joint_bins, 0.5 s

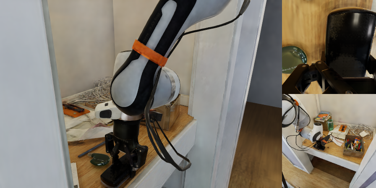R joints -5 31 12 -127 3 157 -91, 536 93 13, -1 14 -99, -100 -7 0, 64. Camera 202 413 413, 60 -72 -33, -77 -64 0

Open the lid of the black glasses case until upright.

125 129 130 129 126 128 128 226
